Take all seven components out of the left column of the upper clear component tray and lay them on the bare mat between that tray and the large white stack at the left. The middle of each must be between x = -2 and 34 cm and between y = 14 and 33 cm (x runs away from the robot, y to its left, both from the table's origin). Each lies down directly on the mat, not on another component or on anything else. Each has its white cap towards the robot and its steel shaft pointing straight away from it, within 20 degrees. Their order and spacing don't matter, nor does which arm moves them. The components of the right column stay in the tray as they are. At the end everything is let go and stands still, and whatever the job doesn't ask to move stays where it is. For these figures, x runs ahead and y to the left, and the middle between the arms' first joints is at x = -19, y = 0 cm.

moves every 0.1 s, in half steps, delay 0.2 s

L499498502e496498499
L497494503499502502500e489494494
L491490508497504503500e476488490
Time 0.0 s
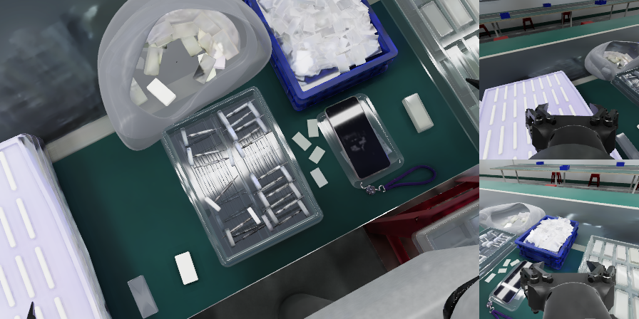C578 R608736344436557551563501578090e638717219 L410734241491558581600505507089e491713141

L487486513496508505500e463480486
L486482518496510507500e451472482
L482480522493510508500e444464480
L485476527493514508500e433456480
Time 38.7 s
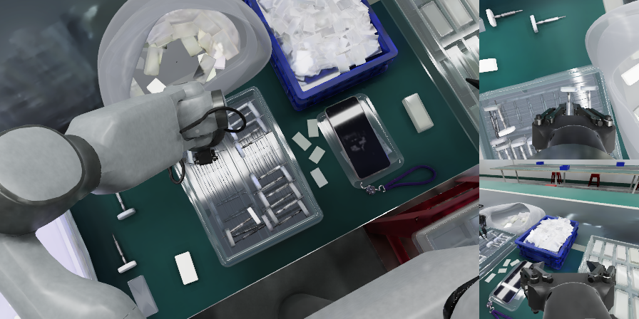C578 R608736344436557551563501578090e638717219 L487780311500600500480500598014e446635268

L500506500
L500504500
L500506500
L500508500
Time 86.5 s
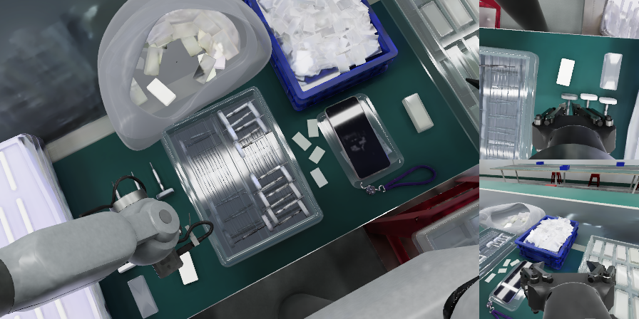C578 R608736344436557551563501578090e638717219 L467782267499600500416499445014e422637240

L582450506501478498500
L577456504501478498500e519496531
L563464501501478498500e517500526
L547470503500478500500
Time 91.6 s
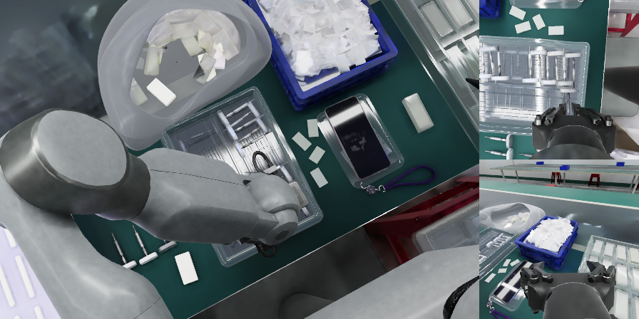C578 R608736344436557551563501578090e638717219 L511778271500600500549500413014e455634274

L496506501
L496510499
L498508499
L498508499
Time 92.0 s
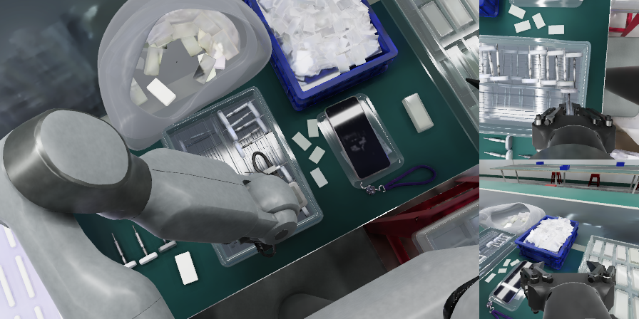C578 R608736344436557551563501578090e638717219 L511779272500600500549500413014e456635274

L498508499
L498506499
L497506501
L497508501
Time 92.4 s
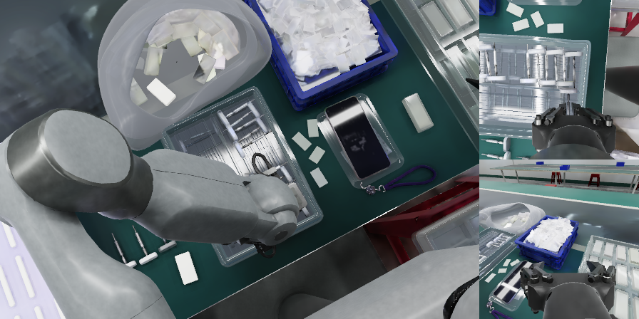C578 R608736344436557551563501578090e638717219 L511781271500600500549500413014e456636275

L496508501
L497508501
L500500500
hold
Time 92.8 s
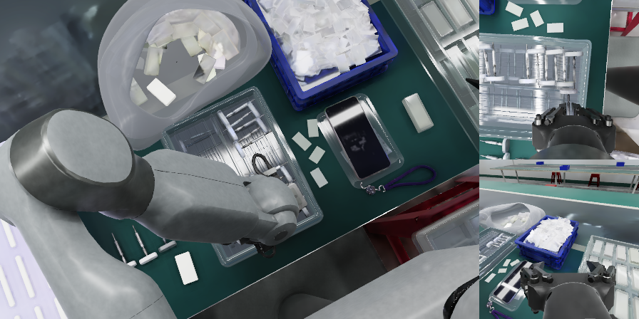C578 R608736344436557551563501578090e638717219 L512782271500600500549500413014e456637275

hold
hold
L500500500500500500486
L500500500500500500486
L500500500500500500494
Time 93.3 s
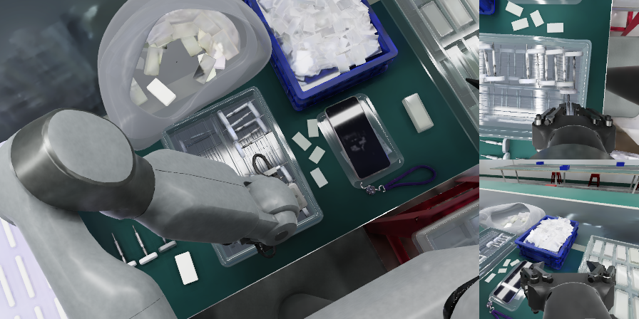C578 R608736344436557551563501578090e638717219 L512782271499600500549500413010e456637275

hold
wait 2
L500482500
L500466500500502500497
L484452503500516500497
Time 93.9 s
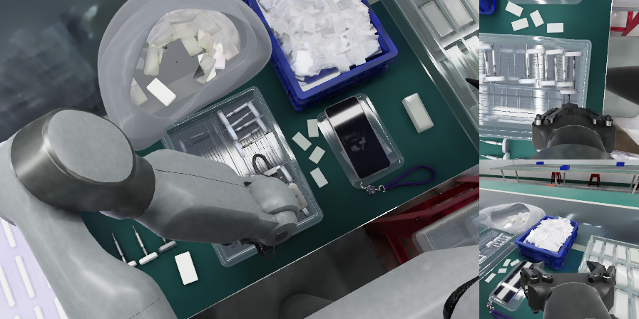C578 R608736344436557551563501578090e638717219 L512781271499600500549500413004e456636275

L470448503500526500497
L458458505500526500497
L457470503499526502497
L463480503501526503496e514450490
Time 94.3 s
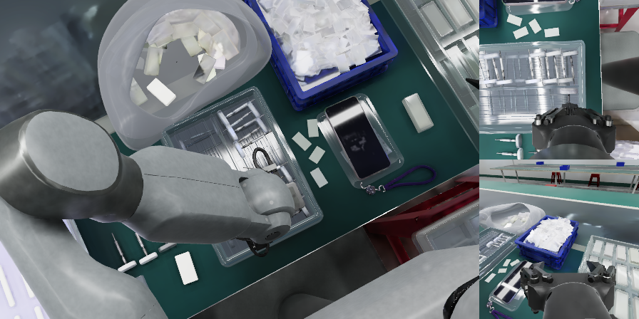C578 R608736344436557551563501578090e638717219 L509772272500600500537500407004e455627272

L472484501500526500496e517458493
L473490500499528502496
L472496503499528502496
L473500500500528500496
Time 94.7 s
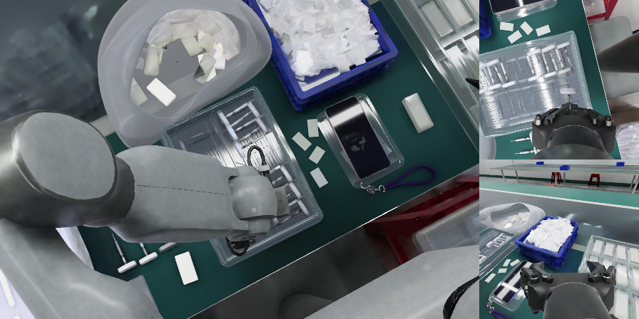C578 R608736344436557551563501578090e638717219 L502768273500600500518500402004e456618270

L470504503499526502496e486498491
L473506500499526502496e480508491
L479510501500524500496
L477512499500526500496
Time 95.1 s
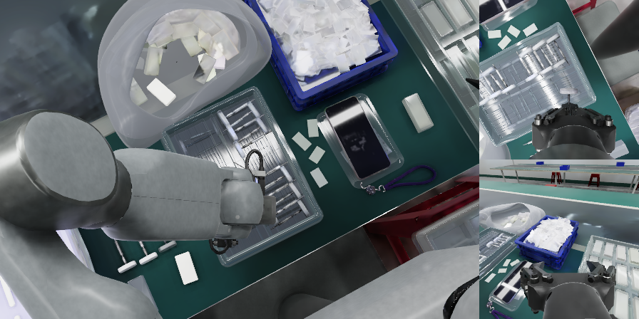C578 R608736344436557551563501578090e638717219 L497769273500600500496500400004e457615269

L474512502499528502496e481510494
L473510504499526502496e470516488
L478512503500524500496
L477512501500526500496
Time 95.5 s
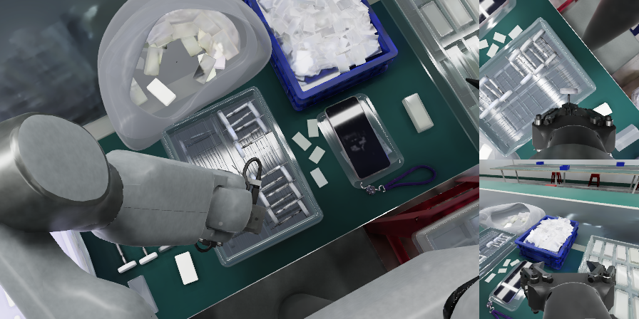C578 R608736344436557551563501578090e638717219 L493771274500600500475500403004e455616268

L474512502499526502496e478512491
L473510504499526502496e467518485
L480512502500524500496
L477512501500526500496
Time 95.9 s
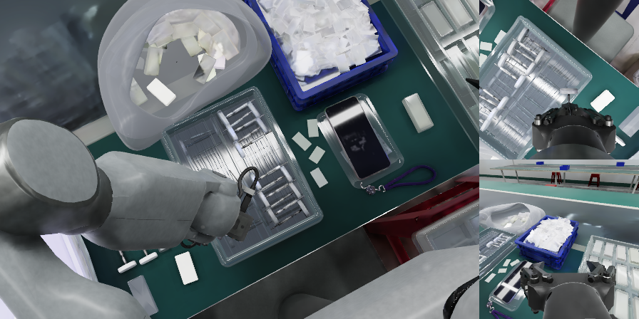C578 R608736344436557551563501578090e638717219 L488773274499600500456500410004e452618267

L474512502500528500496e477512488
L471510505499526502496e466518483
L479512501498524499496
L480512502500526500496
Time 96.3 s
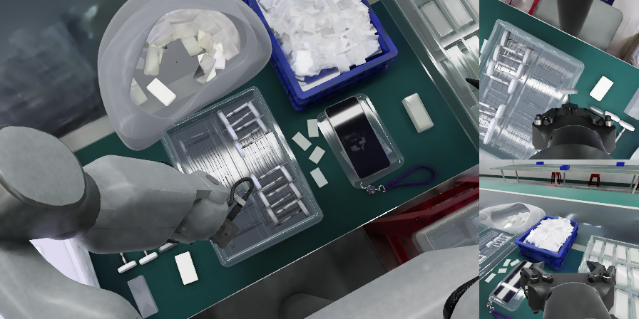C578 R608736344436557551563501578090e638717219 L484776275500600500439500421004e449620266

L472514501501526503496e477514486
L470512501499528502496e466520481
L477514499498526499496
L475512500499522502496
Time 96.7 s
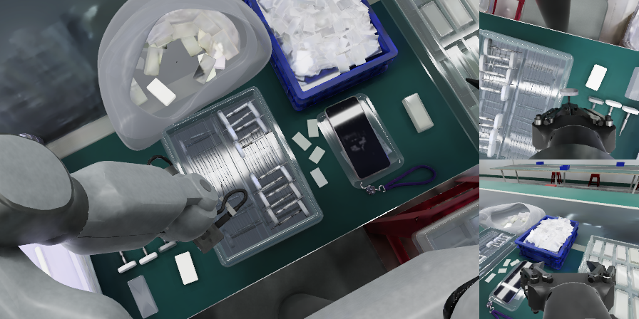C578 R608736344436557551563501578090e638717219 L480778276500600501423500436004e446622264

L475512500499518502496e479514487
L485508501500512500496e469518479
L489510501500508500496
L489510501500512500496
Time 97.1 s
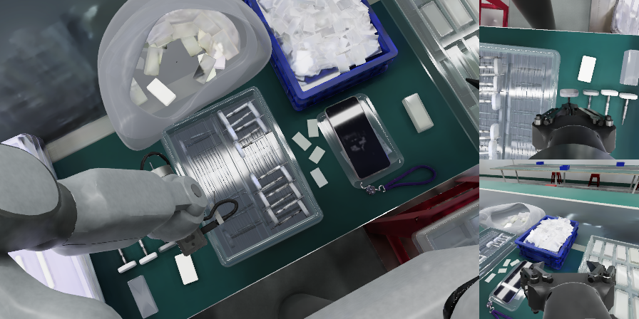C578 R608736344436557551563501578090e638717219 L476780276500600500414500449004e442624262

L487508500500510500496e481514487
L489510501e476520484
L496512501
L497510501
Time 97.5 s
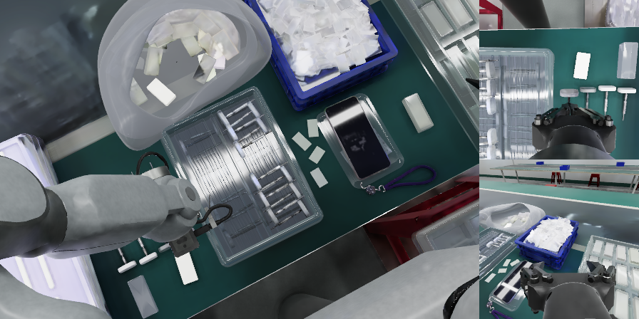C578 R608736344436557551563501578090e638717219 L474782276500600500411500455004e439627260

L496508501
L497508501e486518491
L496508499e483518488
L500508500
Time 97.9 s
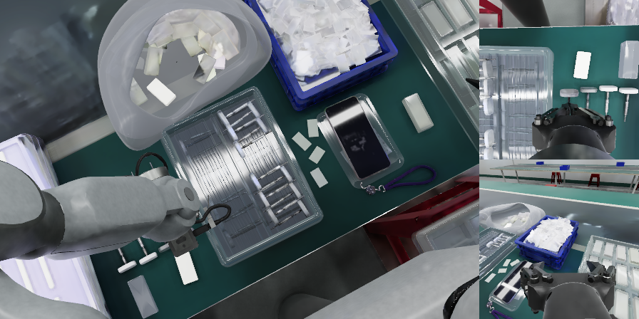C578 R608736344436557551563501578090e638717219 L474784276500600500411500455004e438629259

L499508502
L497510501
L498510499
L498510499e491516495
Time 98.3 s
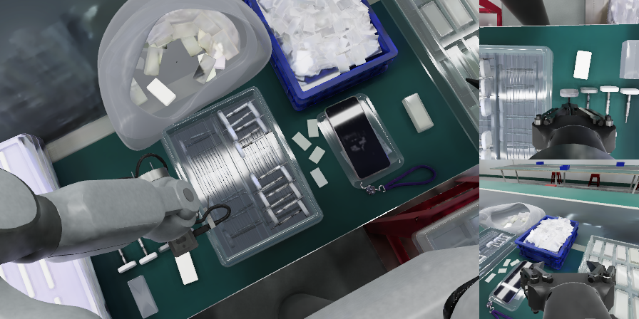C578 R608736344436557551563501578090e638717219 L474786276500600500411500454004e436632258

L497510501e490518492
L497510501
L499510502
L498506499
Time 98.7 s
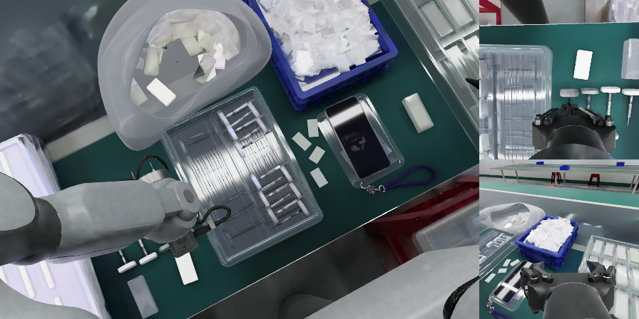C578 R608736344436557551563501578090e638717219 L474788276500600500411500455004e435634258

L498504499
L498502499
L496502499
L496502499
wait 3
L498502499499500502514
L498500499499500502510
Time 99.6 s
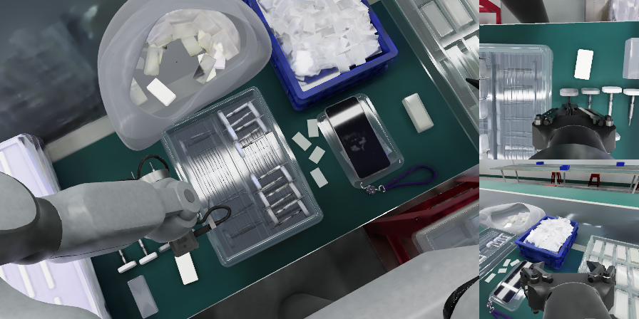C578 R608736344436557551563501578090e638717219 L474788276500600500411500455004e435635258

L498484499500500500508
L497468501
L495450509500500500506
L493440517500502500506
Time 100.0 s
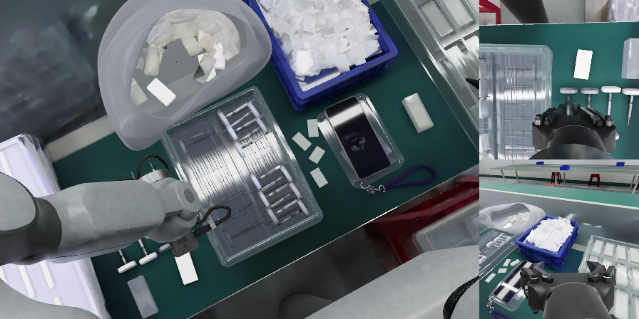C578 R608736344436557551563501578090e638717219 L473787276500600500411500455014e435634257

L480432542500502500516
L471430558500500500514
L463432576504498501519
L459436579504500501513
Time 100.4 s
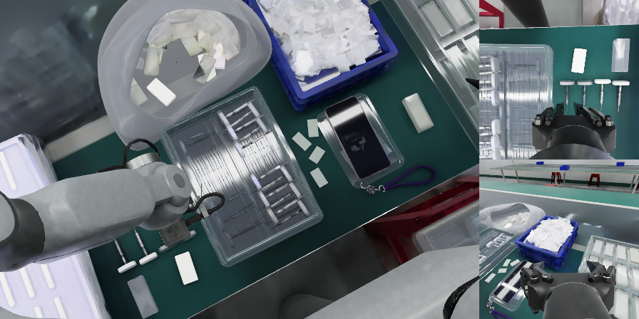C578 R608736344436557551563501578090e638717219 L471775280501600499410500455026e434624254

L464446572501500503513
L466454565501498503508
L479468544502500501507
L484476529
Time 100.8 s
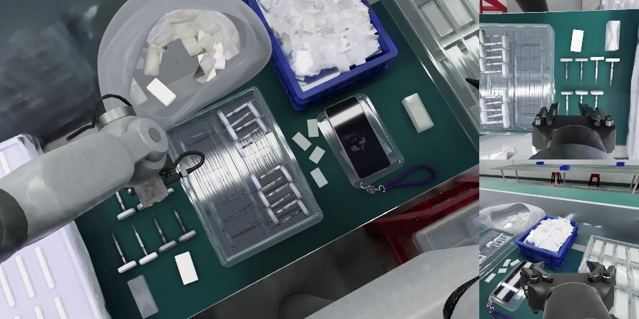C578 R608736344436557551563501578090e638717219 L464764294500600499411500455045e435616251

L496488511
L498494506
hold
hold
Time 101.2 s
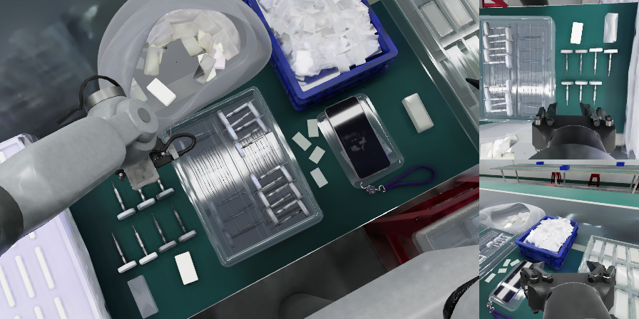C578 R608736344436557551563501578090e638717219 L462760299500600500411500455050e436614250

hold
hold
hold
hold
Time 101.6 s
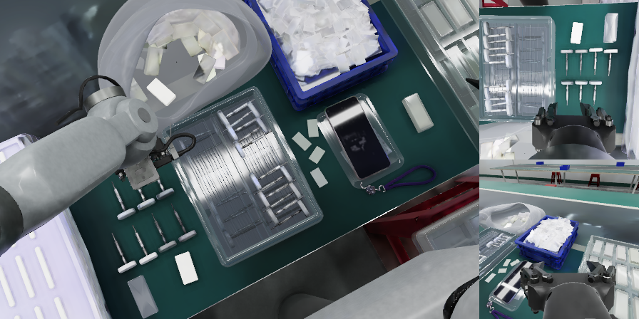C578 R608736344436557551563501578090e638717219 L461760299500600500411500455050e436614250

hold
hold
hold
hold
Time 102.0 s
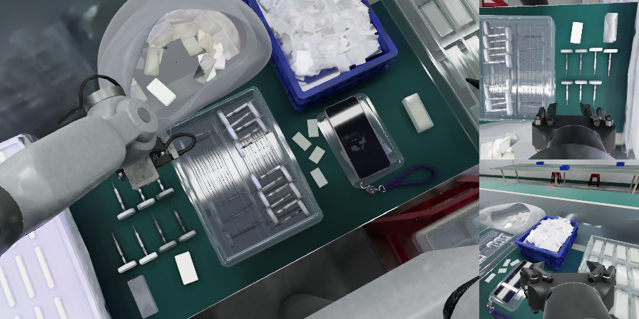C578 R608736344436557551563501578090e638717219 L461760299500600500411500455050e436614250

hold
hold
hold
hold
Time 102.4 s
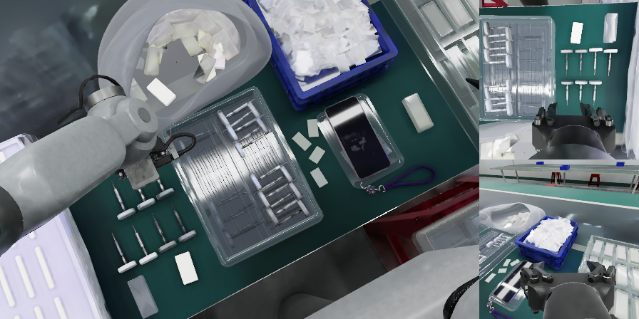C578 R608736344436557551563501578090e638717219 L461760299500600500411500455050e436614250

done
